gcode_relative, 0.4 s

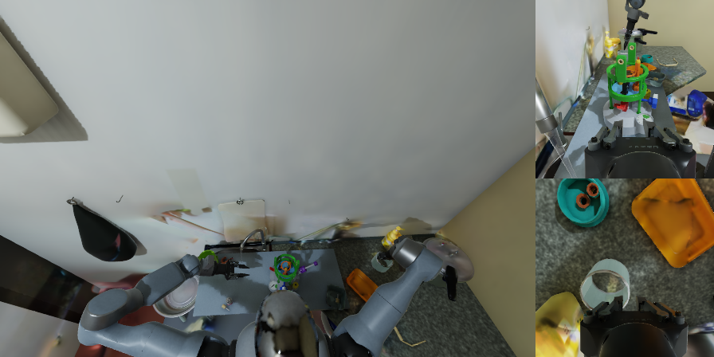R 429 -640 122, 26 -3 -96, 8 100 -1, 21. L 360 127 221, 5 -87 -50, -100 -5 0, 33. Camera -41 38 1313, 70 -3 -72, -5 -100 -1

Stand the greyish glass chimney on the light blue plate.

T1 G91 G1 X3.2 Y-0.3 Z-16.4 A0.9 B0.4 C1.0 S21.2
T2 G91 G1 X0.0 Y0.0 Z0.0 A0.0 B0.0 C0.0 S34.4
